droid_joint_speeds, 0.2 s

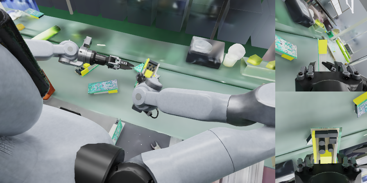R joints -131 -41 83 131 -50 -26 -53, 516 -91 134, 81 24 -54, -5 94 33, 64. L joints 147 33 -96 -99 -134 20 22, 516 -5 170, 26 -93 -26, -42 -35 84, 50. Camera -60 -243 755, 59 21 -78, 34 -94 0

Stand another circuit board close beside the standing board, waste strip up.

[-0.04, -0.03, -0.01, 0.04, -0.09, -0.10, 0.01, 0.73, 0.01, 0.00, 0.00, 0.00, 0.00, 0.00, 0.01, 0.43]
